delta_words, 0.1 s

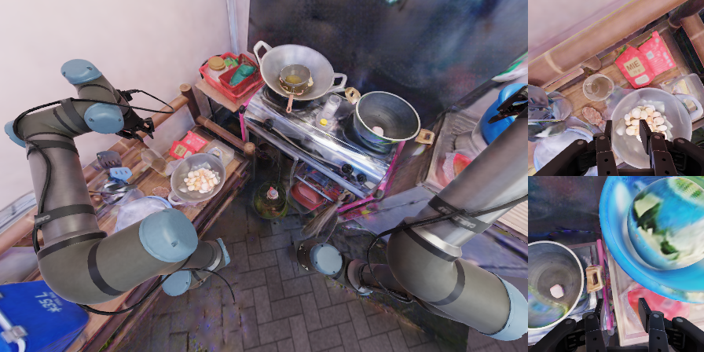R 662 319 297, 23 94 25, 73 0 -68, 48. L -483 626 434, -5 100 6, 89 2 46, 38. Camera 984, 5 92 39, 100 -5 0

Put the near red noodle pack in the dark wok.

R right 0 tipaway 0 close 1 L left 3 down 41 away 27 tipnear 5 ccw 4 tipleft 5 open 1
